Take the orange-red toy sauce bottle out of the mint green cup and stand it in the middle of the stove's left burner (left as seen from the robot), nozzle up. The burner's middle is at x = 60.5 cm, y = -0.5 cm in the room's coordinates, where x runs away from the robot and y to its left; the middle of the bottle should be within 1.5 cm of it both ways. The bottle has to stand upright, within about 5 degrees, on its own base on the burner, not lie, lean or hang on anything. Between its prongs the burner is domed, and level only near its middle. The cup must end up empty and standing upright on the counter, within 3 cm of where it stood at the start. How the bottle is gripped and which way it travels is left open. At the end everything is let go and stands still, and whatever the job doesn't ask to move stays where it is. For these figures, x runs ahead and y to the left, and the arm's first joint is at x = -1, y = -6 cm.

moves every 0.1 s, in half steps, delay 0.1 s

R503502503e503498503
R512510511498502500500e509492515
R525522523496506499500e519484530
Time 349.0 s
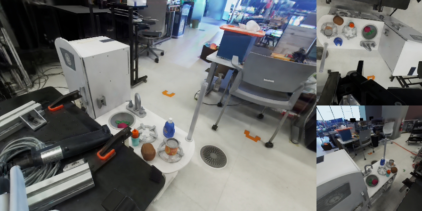C538 R463477350488595530415475546087e387418244

R544540540492510498500e534476552
R562558557488514497500e549468576
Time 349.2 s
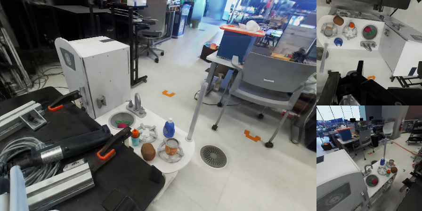C538 R464479351488595529415475547087e388417245

R579576571484518496500e566462599
R591594583483520494500e579462621
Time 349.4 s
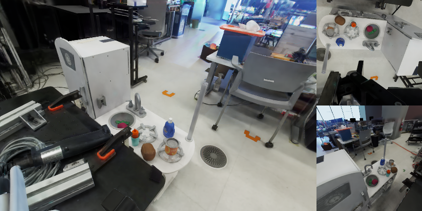C538 R467483354489595528417476550087e391415249

R601612591481520493500e590468640
R606632597479522493500e601478655
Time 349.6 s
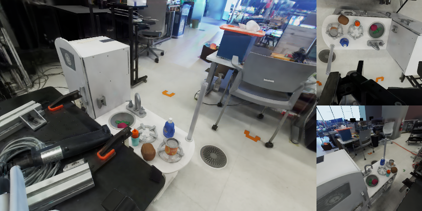C538 R473490359492596525419479554087e395413256

R607654599477522492500e612490669
R605676599478522490500e618508678
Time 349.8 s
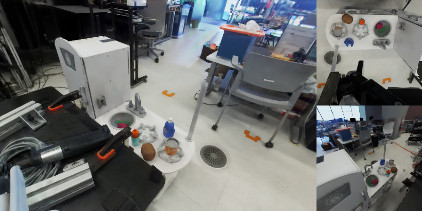C538 R479500366494597522422482559087e402411266

R599696599478520490500e623528684
R588716594479518493500e624550686
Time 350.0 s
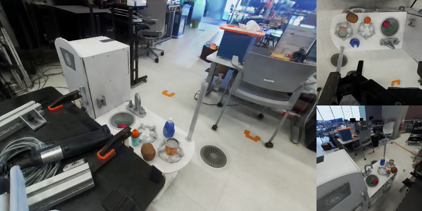C538 R485513372497599517424487564087e410411278

R579732586481518493500e623570684
R568746573485516494500e620592677
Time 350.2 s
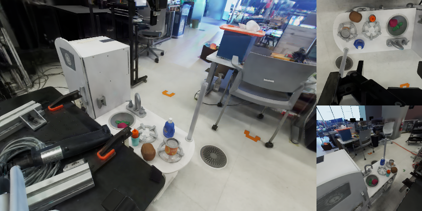C538 R490529378499599512427491568087e418414291

R552754565487516495500e613612667
R532758553487514495500e604628654
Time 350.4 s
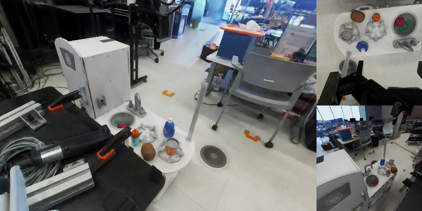C538 R493548382500600508430494571087e426420303

R514758543489512495500e594640641
R498752531493512496500e582648624
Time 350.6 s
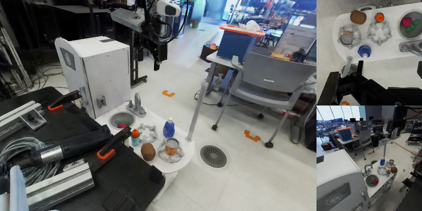C538 R494567385501600504432497573087e433428314

R485742519495512497500e572652607
R476728506496512499500e560650589
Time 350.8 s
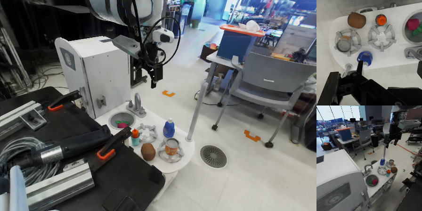C538 R493586386501600502434499575087e439438323

R469708498498510500500e550646572
R468684494500510500500e541636558
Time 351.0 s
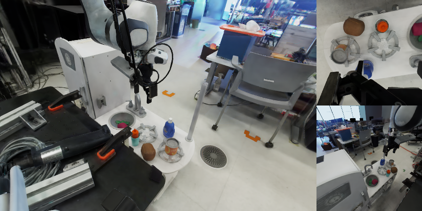C538 R489604384501600500436500577087e443449330

R469658492502508500500e532620543
R471630493502508499500e525602531
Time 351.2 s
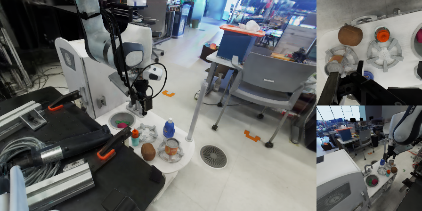C538 R485618382500600499438501578087e446458334

R478598497502506499500e517580521
R489564503502506499500e512554511
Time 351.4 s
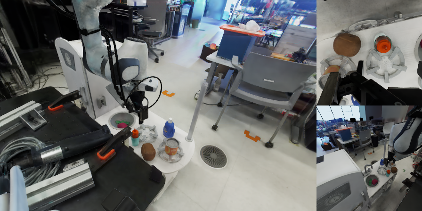C538 R482628381499600499439501579087e448466337

R500532508e509530504
R507510512
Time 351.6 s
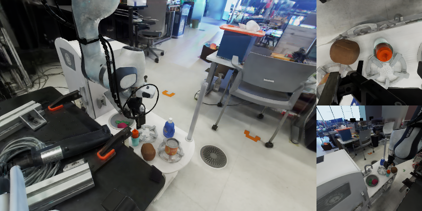C538 R480633380499600498440501580087e448470338

R509498513
R509496513
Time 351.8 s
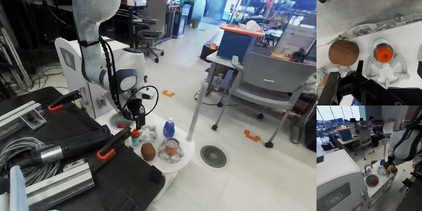C538 R481634380499600499440501580087e449471338

R506496510
R505498505
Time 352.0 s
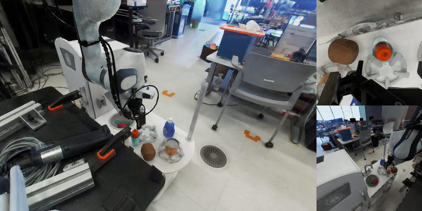C538 R481634381500600499440501580087e449471338

hold
hold
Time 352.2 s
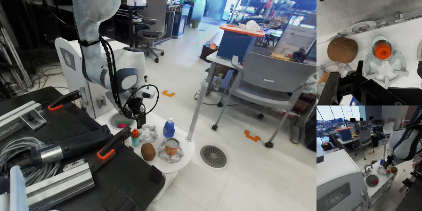C538 R481634381500600499440501580087e449471338

hold
hold
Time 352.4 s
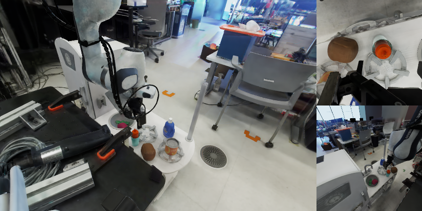C538 R482634381500600500441501580087e449471338

hold
hold
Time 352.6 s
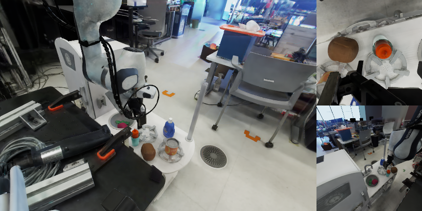C538 R482634381500600500441500581087e449471338

hold
hold
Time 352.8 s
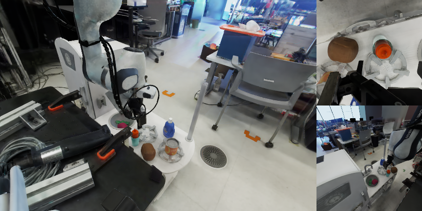C538 R482634381500600500441500581087e449471338

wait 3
R500516498500498500491
R501530496500498500491
R501550496500498500482
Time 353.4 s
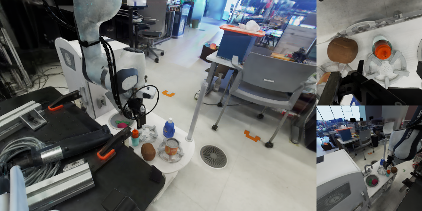C538 R481634381500600500441500581081e449472338

R504560499500500500490
R506554501500500500492
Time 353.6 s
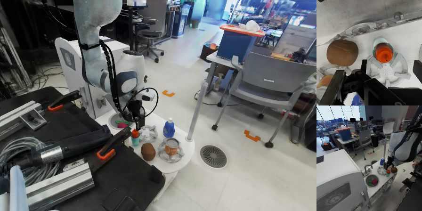C538 R481637380500600499441500580072e450474338

R509550506500500500491
R508542508502500499491
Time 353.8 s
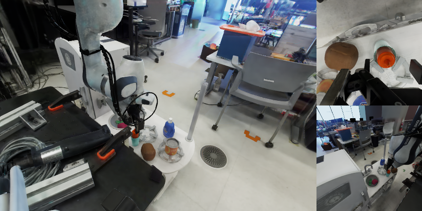C538 R481641380500600499441500581067e450477339

R508536508502498499492
R509532506
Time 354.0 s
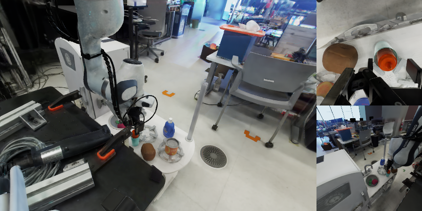C538 R481644380500600499441500581058e451480339

R507522506
R507520506500500500494
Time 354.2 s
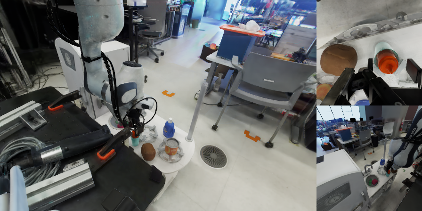C538 R481646380500600500441500581058e451482339

R506518508500498500494
R506520508500498500494
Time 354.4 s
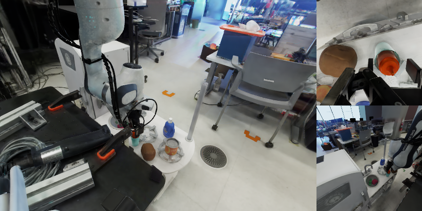C538 R481648380500600500441500581055e451484339

R505516505
R505514505
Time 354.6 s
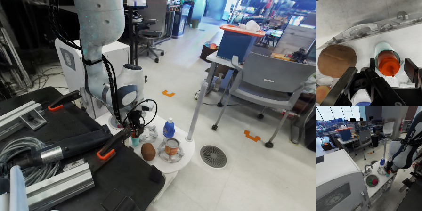C538 R481649380500600500441500581052e451485340

R505512503
R505510505
